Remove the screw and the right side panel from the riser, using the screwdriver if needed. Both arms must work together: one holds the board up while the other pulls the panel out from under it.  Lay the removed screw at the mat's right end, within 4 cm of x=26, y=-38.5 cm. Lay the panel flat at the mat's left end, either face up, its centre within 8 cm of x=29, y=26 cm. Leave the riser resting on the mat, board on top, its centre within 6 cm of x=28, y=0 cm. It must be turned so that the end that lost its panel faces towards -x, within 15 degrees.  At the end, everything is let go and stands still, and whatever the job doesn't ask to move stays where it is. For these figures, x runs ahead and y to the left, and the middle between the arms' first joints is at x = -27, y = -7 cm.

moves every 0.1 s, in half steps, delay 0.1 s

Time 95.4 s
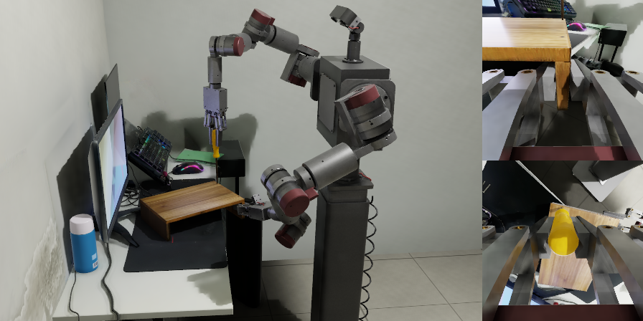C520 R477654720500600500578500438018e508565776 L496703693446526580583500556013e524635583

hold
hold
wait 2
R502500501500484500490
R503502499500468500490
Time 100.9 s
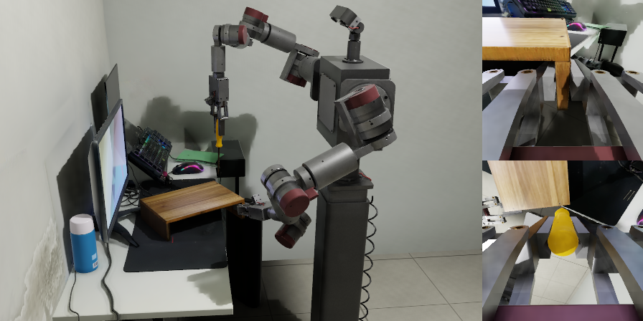C520 R480646726501600500453500588018e503565786 L496703693446526580583500556013e524635583

R484504509488514497490e485492543
R479506517481522492490e481490567
R478508526477530487490e479488587
R480510533474540482490e482488604
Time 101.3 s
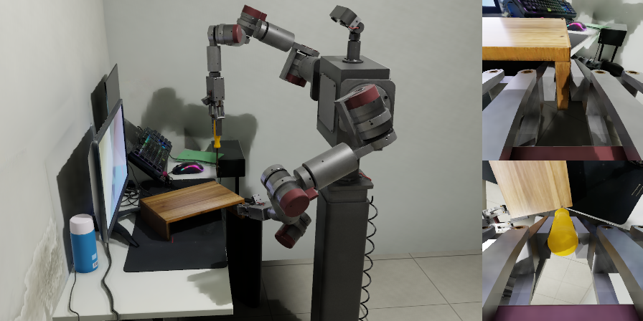C520 R477647728505599488467513593018e501563797 L496704693446526580583500556013e524635583

R486512539470548477490e488490620
R494510544467554470490e497496636
R502508547464562464490e509502644
R509504547462570457490e523508651
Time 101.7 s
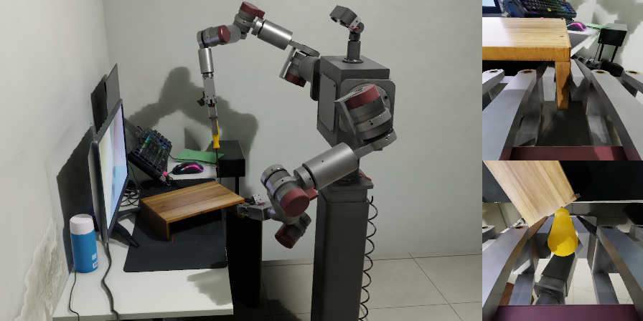C520 R477650736515591462509537592018e501562822 L496704693446526580583500556013e524635583

R513498545460578451490e538514651
R511492544458582447490e551522646
R507488543459584443490e563530639
R500488543461584440490e570538625
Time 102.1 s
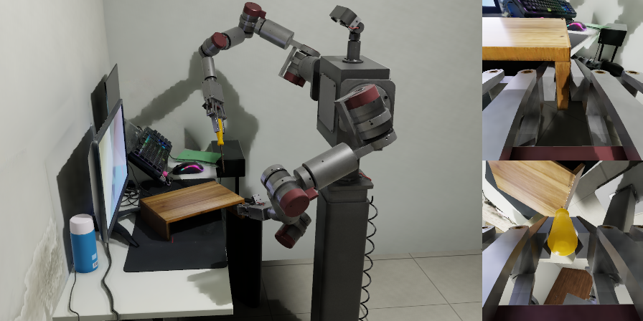C520 R480649744514569429571543556018e509566851 L496704693446526580583500556013e524635583

R492490543461582440490e574542611
R489494545464578442490e577542596
R489498545468570444490e576542581
R491502542470562451490e568540563
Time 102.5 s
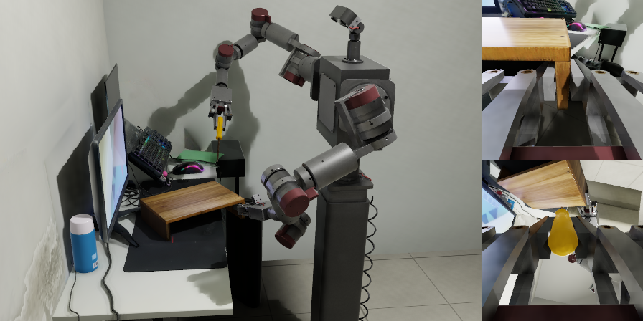C520 R479648753494547412599511499018e523574870 L496704693446526580583500556013e524635583

R492508536476550460490e559534548
R494508527483536469490e544526532
R498506518489522480490e526516518
R499504509496510492490e512506508
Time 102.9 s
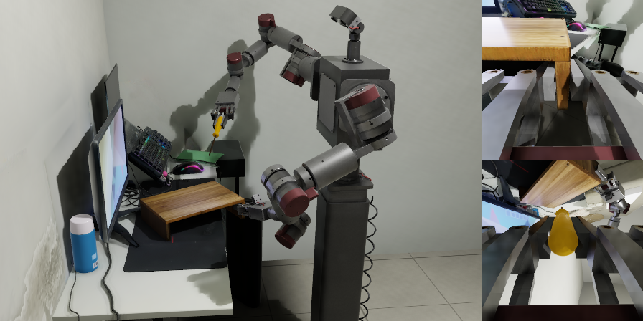C520 R478650759479538410595486472019e532579878 L496704693446526580583500556013e524635583

R498502503
hold
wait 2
R501502498499500497490e498500499
R504504493496504488490e493500496
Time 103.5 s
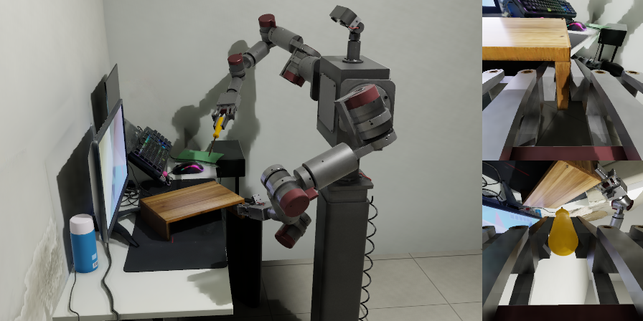C520 R478649759478538410595486471019e533580878 L496704693446526580583500556013e524635583

R508508488491508474490e486500493
R512510482485512461490e478504490
R515516478483516447490e473508486
R512520475481520439490e470512484
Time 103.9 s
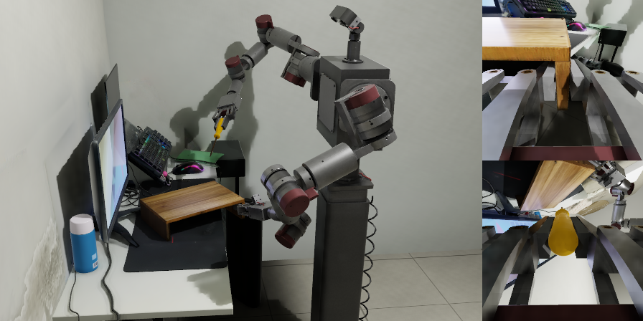C520 R480650755480534408584458466019e529581877 L496704693446526580583500556013e524635583

R508522474477524434490e465518484
R501526474473526429490e464526482
R494532477472530423490e464532482
R486538481475534420490e468538483
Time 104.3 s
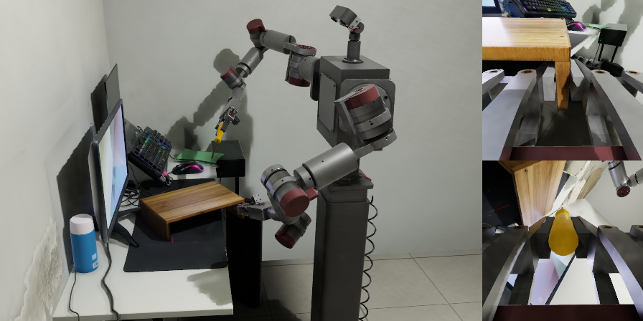C520 R479654750477527406545418466019e523585873 L496704693446526580583500556013e524635583

R478546490475536420490e471542485
R471554497474538424490e476548486
R468562505475540427490e482552488
R468568512477538431490e488552492
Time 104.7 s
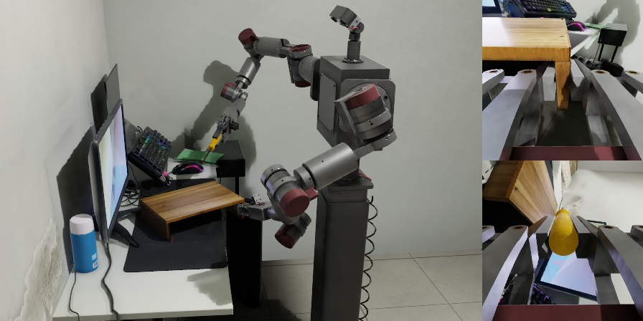C520 R473663748465524409486403480020e518594870 L496704693446526580583500556013e524635583

R469570520479536438490e495548494
R474568524484532448490e498542496
R480562525488528458490e501536498
R485550522490522469490e503528499
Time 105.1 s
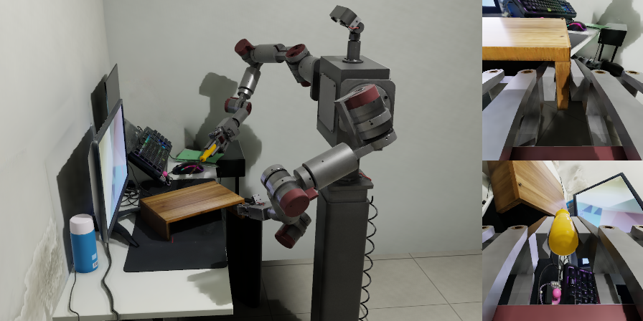C520 R467676753454528415448414500020e517602869 L496704693446526580583500556013e524635583

R493532514494514481490e501516498
R500514507498504492490e500504500
hold
hold
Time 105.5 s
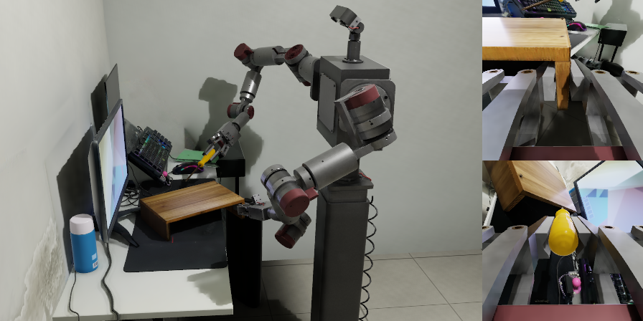C520 R466680754453529417441420505020e517605869 L496704693446526580583500556013e524635583

hold
hold
R499500494497502498490e498506496
R495502482487506491490e487520487
R492504466476512481490e476538472
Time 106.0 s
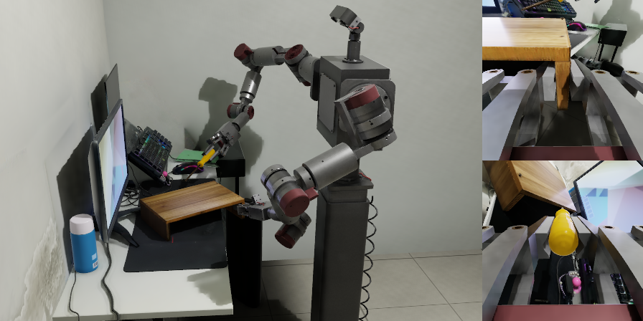C520 R465679753451527417440421510020e515608867 L496704693446526580583500556013e524635583

R488512453468516473490e467556456
R483518447458522466490e466572440
R477528448454528464490e467586424
R477542453454534464490e473594412
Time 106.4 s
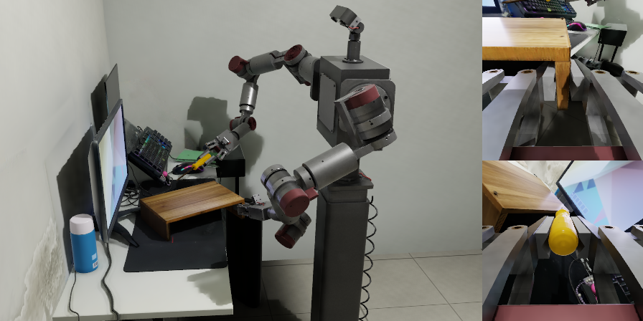C520 R459683743439514422429447546020e509623854 L496704693446526580583500556013e524635583

R477552463456536465490e484598402
R484560470456538468490e496598396
R492558480462540474490e509594390
R505556486467540478490e520584393
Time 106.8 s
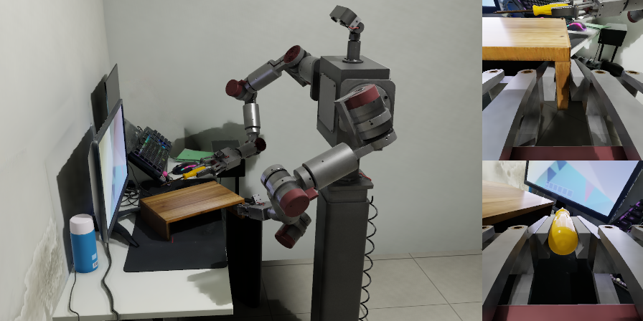C520 R454693740423508437437476574019e508639837 L496704693446526580583500556013e524635583

R512548493471538483490e530572399
R521538497476534489490e534560407
R524526500481528492490e533546423
R523514499486520495490e527530443
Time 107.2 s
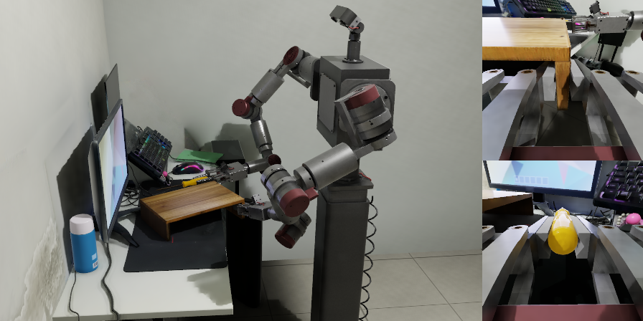C520 R456701741410506458457496590019e513651820 L496704693446526580583500556013e524635583

R516508498492512497490e516518465
R508504496e507506486
hold
hold
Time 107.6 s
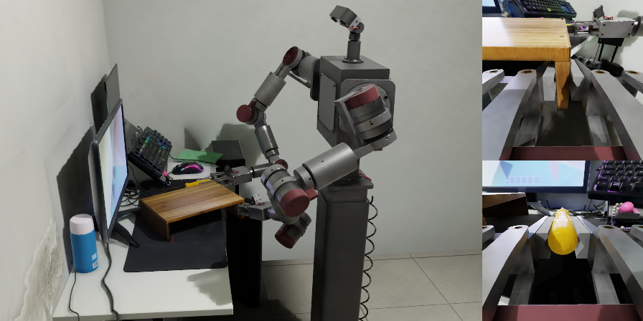C520 R458703741408506462462499593019e516654814 L496704693446526580583500556013e524635583

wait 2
R500504500
R500510500
R503512499
R504510498
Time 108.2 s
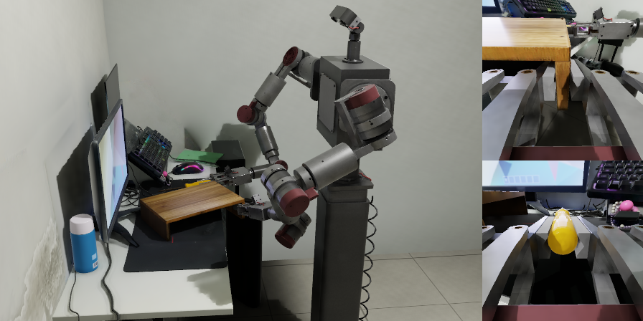C520 R458704742407506463462499593019e517655813 L496704693446526580583500556013e524635583

R501510498
R501510498
R501508498
R501508498
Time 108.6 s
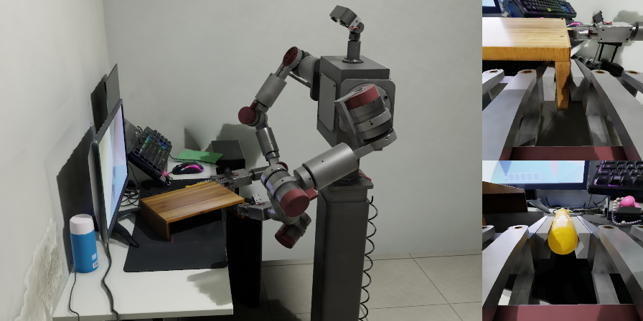C520 R458706741407506462462499593019e518656813 L496704693446526580583500556013e524635583

R501506498
R501504498
R501504498
R501504498
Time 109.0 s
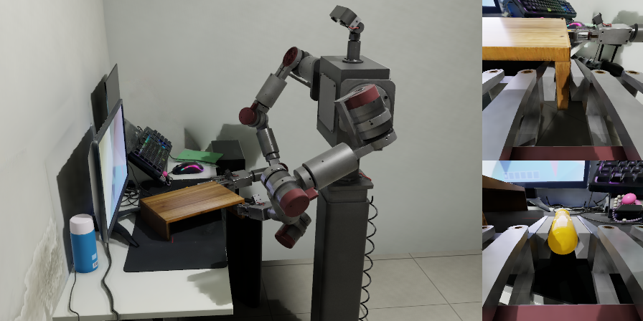C520 R458707741408506462462499593019e519656812 L496704693446526580583500556013e524635583

R501504498
R500504500
R500506500
R501506498
